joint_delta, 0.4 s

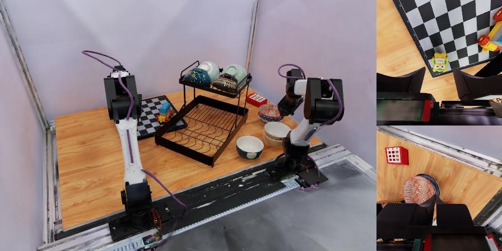R joints -30 60 34 -24 9 39, 234 -445 89, 47 -45 -76, -87 -38 -31, 4. L joints -9 123 105 -45 5 9, 488 220 87, 42 -15 -89, -33 -94 0, 78. Camera -548 381 775, 74 -33 -58, -40 -92 0

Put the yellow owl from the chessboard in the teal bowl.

R491506478544487486496 L495530471540496503501
